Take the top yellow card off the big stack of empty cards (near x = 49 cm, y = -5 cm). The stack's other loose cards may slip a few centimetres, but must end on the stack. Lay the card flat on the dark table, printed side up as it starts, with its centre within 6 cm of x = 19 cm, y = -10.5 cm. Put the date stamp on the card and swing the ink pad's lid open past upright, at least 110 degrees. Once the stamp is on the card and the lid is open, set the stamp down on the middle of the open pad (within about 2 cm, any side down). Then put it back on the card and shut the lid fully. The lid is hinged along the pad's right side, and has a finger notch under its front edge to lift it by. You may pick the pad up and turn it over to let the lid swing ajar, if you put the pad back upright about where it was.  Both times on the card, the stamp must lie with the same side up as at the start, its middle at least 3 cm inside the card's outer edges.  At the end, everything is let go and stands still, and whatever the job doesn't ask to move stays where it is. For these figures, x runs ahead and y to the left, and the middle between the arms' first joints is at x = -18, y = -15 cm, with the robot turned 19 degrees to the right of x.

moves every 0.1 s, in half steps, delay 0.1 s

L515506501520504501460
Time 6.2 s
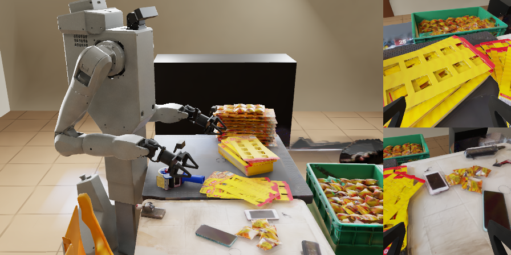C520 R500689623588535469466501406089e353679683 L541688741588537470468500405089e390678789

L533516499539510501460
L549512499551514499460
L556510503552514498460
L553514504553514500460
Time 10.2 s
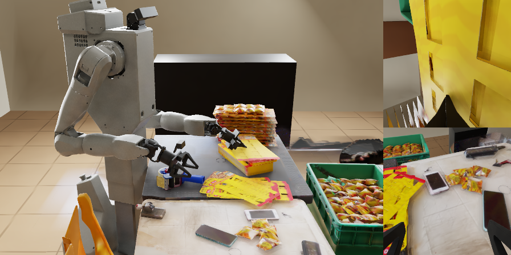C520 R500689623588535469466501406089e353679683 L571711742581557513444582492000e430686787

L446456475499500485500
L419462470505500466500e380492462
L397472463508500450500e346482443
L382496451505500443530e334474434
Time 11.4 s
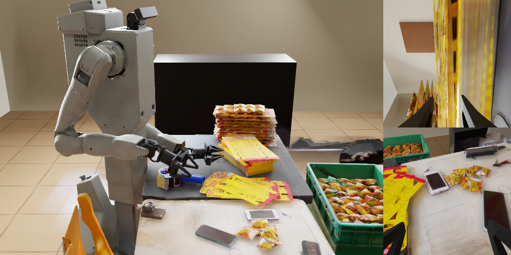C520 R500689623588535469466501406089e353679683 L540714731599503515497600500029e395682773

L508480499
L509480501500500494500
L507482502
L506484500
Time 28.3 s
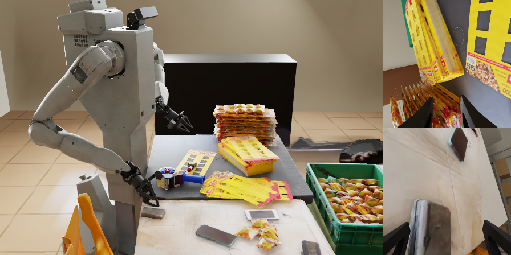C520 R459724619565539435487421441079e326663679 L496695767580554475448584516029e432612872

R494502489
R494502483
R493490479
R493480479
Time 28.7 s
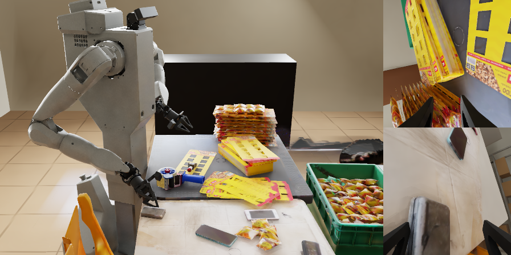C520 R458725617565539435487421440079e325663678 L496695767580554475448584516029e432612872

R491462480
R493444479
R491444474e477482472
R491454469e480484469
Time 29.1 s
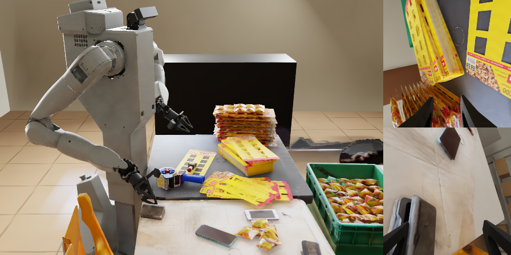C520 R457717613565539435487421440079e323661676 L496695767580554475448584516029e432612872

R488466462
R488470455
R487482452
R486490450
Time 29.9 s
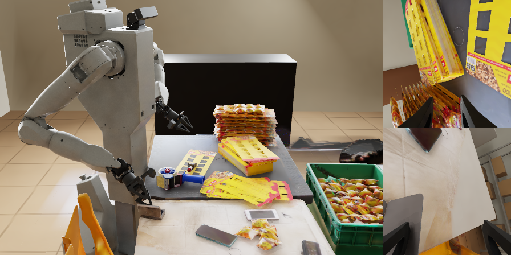C520 R453711596565539435487421440079e320659667 L496695767580554475448584516029e432612872

R498512482e508508505
R499508485e508508510
R500504494
hold
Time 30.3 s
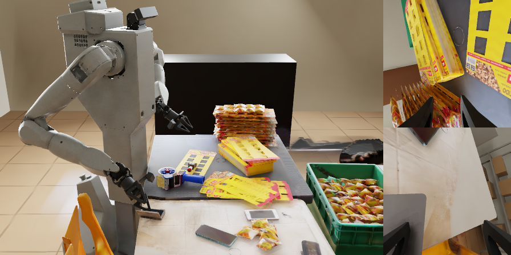C520 R453713593565539435487421440079e321660666 L496695767580554475448584516029e432612872

hold
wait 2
R506488523
R510476545
R526472578511488502500
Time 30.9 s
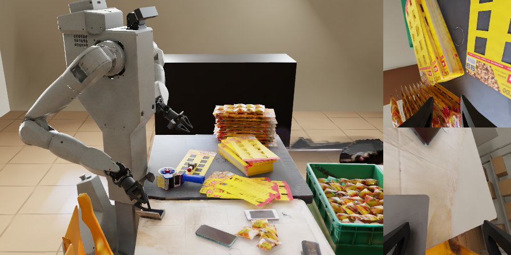C520 R453713595565539435488421440079e321660666 L496695767580554475448584516029e432612872

R538474595522476507500
R547478594527466509500
R554478585529462509500
R558482583531462508500
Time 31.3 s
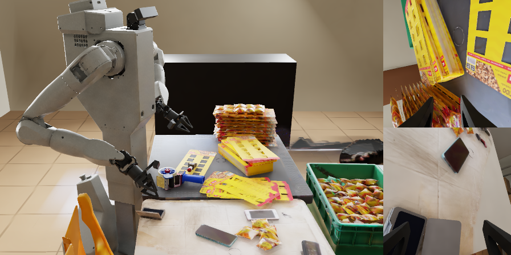C520 R461709614573552455503432427079e319658663 L496695767580554475448584516029e432612872

R562480584531462508500e526512425
R563478586531460508500
R563478586529460509500
R560480591527460509500
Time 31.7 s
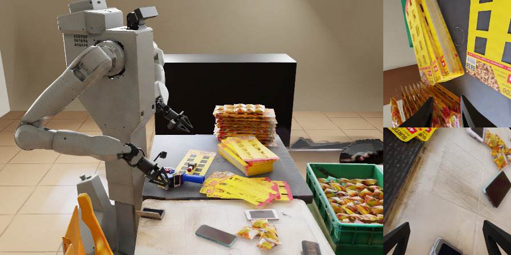C520 R472708633576564490530452417079e324660649 L496695767580554475448584516029e432612872

R562480595527462509500
R558482607525462510500
R552486603522464509500
R536490566513476506500
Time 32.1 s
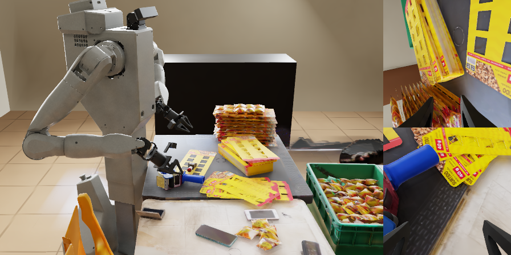C520 R482705655569569524555472422079e336665637 L496695767580554475448584516029e432612872

R531496568509478507500
R526500601510470511500
R524502632512464515500
R533496622506470511500
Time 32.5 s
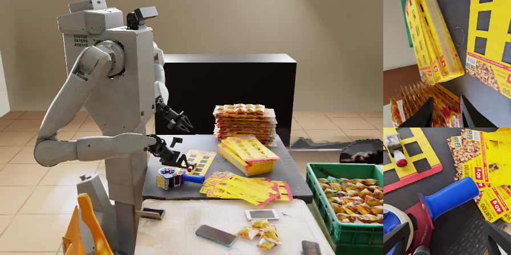C520 R486706675556571543572484433079e349671632 L496695767580554475448584516029e432612872

R530500625504470511500
R525504634504470511500
R527522618504470511500
R532540601504472511500
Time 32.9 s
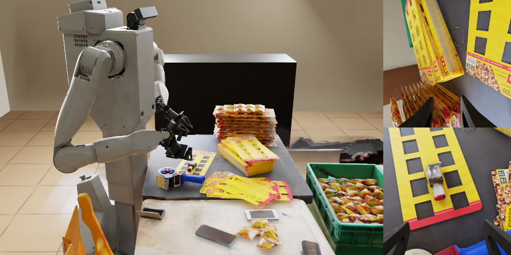C520 R488708700538574556586494450079e366678633 L496695767580554475448584516029e432612872

R531546561503480508500
R526542535501486504500
R513524512501494502500
R503512503e504504511
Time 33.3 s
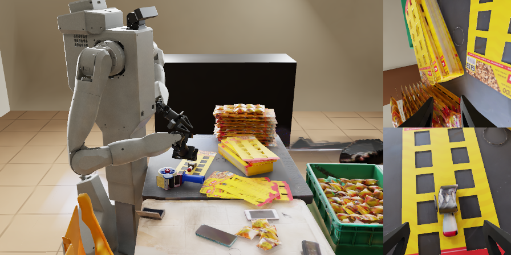C520 R493716713526574562592499462079e379682636 L496695767580554475448584516029e432612872

Re497502510
hold
R495500504
R494500502
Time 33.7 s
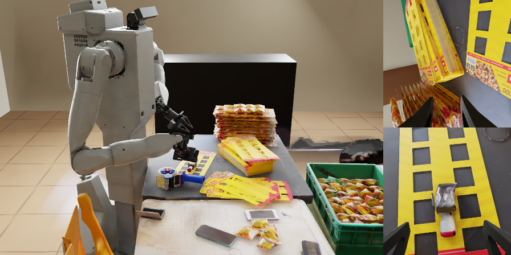C520 R494717712526574562593499462079e380682637 L496695767580554475448584516029e432612872

hold
hold
hold
hold
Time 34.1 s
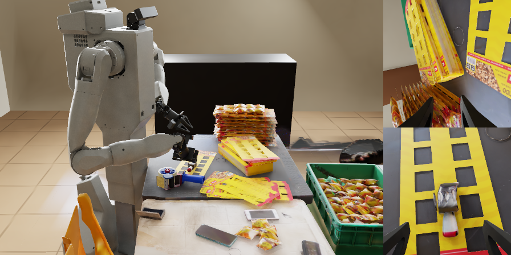C520 R493718712526574562593500462079e380682638 L496695767580554475448584516029e432612872

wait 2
R505514513495502504500
R510528528489502506500
R514528533491502503500
R520520525
R517522513
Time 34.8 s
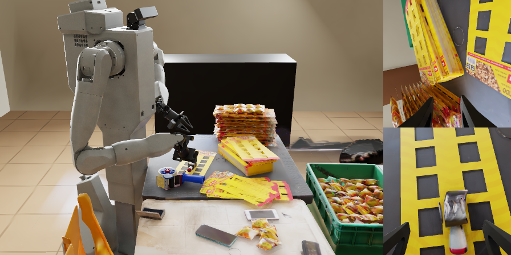C520 R494721718524577559592501462079e382684641 L496695767580554475448584516029e432612872

R512528510496500501500
R509526512498500501495e505508530
R512520515500500500495e501508533
R510516516502500499490
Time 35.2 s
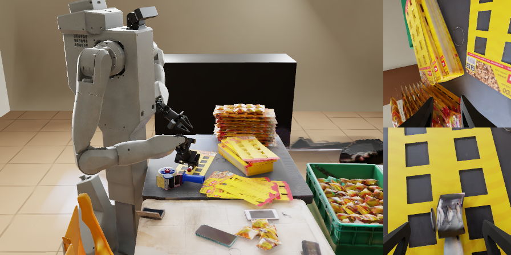C520 R496726719524579556592499461076e384685644 L496695767580554475448584516029e432612872

R502520516501500502490
R503512508500500500490
R501506502500500500490
R501502502500500500490
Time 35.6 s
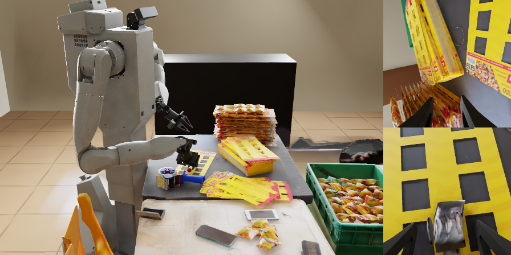C520 R497729721524578557592500461061e384685648 L496695767580554475448584516029e432612872

R500502500500500500490
R502502499500500500490
R502502499500500500490
R502502499500500500490
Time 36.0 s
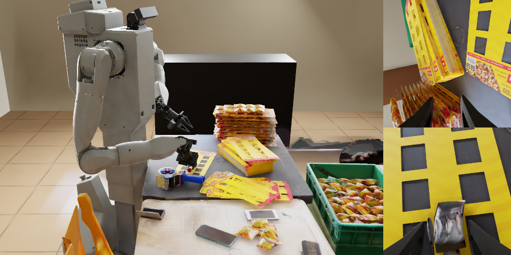C520 R497729721524578557592500461045e384685648 L496695767580554475448584516029e432612872

R503500501499500498490
R501500502499500498490
R500500500500500500490
R500500500500500500495
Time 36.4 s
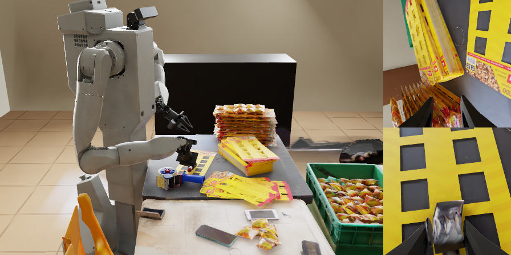C520 R497729721524578557592500461037e384685648 L496695767580554475448584516029e432612872

R500500500500500500495
R500500500500500500495
R500500500500500500505
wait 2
R500472500
R500444500
